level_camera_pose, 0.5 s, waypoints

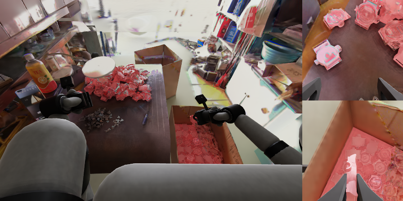R 249 600 451, -29 80 52, 92 7 40, 11. L -327 464 432, -25 68 68, 92 -4 38, 68. Base. Camera 928, 1 72 69, 100 -1 0
R562650363471580552592507540011 L418616358475568568592496538068 B500500500

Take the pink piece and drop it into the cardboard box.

R568663362480582554594500534038 L410616361466575557585499552070 B500500499
